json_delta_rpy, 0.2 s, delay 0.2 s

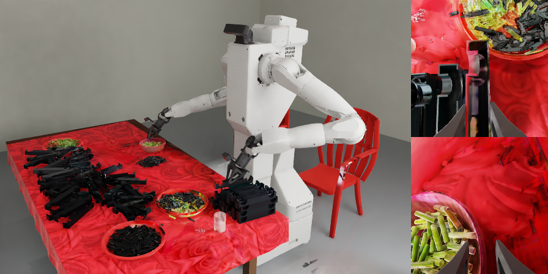R 347 -687 56, 73 5 -68, -26 -90 -34, 27. L 380 267 135, 60 -11 -79, -20 -98 -2, 22. Camera 1347 1508 926, -52 -78 -34, -83 56 0

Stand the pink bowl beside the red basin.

{"right": {"position": {"x": 0.1, "y": -0.2, "z": -0.6}, "rotation": {"roll": -0.2, "pitch": -0.1, "yaw": -0.1}, "grip": 0.00}, "left": {"position": {"x": -0.6, "y": 0.6, "z": -2.5}, "grip": 0.00}}
